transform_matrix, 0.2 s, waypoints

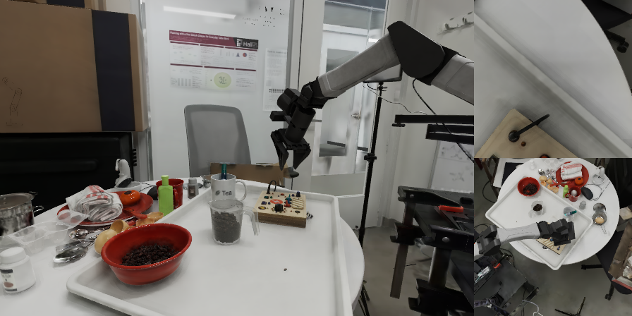R 504 -303 137, 39 -40 -83, -71 -70 0, 50. Camera 354 480 313, 39 -90 -19, -92 -40 2
matrix: 0.583 -0.712 0.392 0.504 -0.589 -0.703 -0.400 -0.303 0.560 0.002 -0.828 0.137; gripper: 0.050

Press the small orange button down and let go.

matrix: 0.559 -0.711 0.426 0.495 -0.581 -0.702 -0.410 -0.293 0.591 -0.018 -0.806 0.185
